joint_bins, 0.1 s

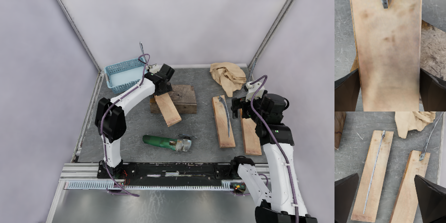R joints -6 43 50 -35 -8 -17, 262 -313 248, 88 7 -47, 17 -97 19, 86. L joints -35 114 100 -47 -30 -50, 421 87 146, 61 18 -77, 37 -93 8, 81. Camera -113 13 855, 49 3 -87, 1 -100 -3

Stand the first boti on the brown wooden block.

128 128 128 128 128 128 255 125 133 135 122 125 123 117
